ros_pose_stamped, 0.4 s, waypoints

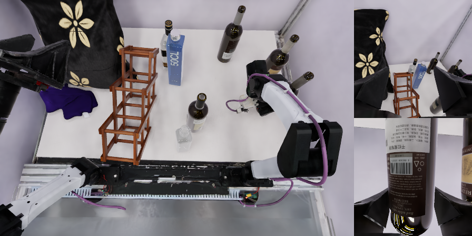R 304 -434 152, 16 -69 -70, 98 21 2, 74. L 208 219 547, 94 -29 19, -33 -92 21, 84. Camera -32 -23 830, 33 0 -94, 1 -100 0
right_pose: {position: {x: 0.3043, y: -0.4342, z: 0.1518}, orientation: {x: 0.582, y: 0.716, z: -0.235, w: 0.305}}
right_gripper: {position: 0.0739}
left_pose: {position: {x: 0.2078, y: 0.2188, z: 0.5471}, orientation: {x: 0.637, y: -0.025, z: 0.745, w: 0.197}}
left_gripper: {position: 0.0844}

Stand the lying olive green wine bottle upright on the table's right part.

right_pose: {position: {x: 0.3034, y: -0.4414, z: 0.1685}, orientation: {x: 0.574, y: 0.704, z: -0.261, w: 0.328}}
right_gripper: {position: 0.0333}
left_pose: {position: {x: 0.2076, y: 0.2188, z: 0.5473}, orientation: {x: 0.636, y: -0.026, z: 0.745, w: 0.197}}
